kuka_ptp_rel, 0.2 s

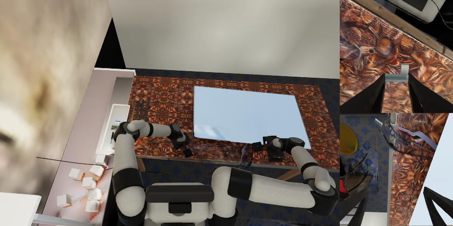R joints -52 99 -70 -99 -3 -11 -54, 286 -489 162, 0 0 -100, 100 1 0, 89. L joints -75 8 -106 -79 -7 3 -48, 372 -29 44, -1 0 -100, -43 90 1, 35. Camera -94 23 1205, 52 1 -86, 1 -100 -1

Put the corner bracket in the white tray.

L: PTP_REL {A1 -0.35, A2 1.09, A3 -0.33, A4 -0.46, A5 0.53, A6 0.50, A7 0.17}
L: GRIP(30.4)
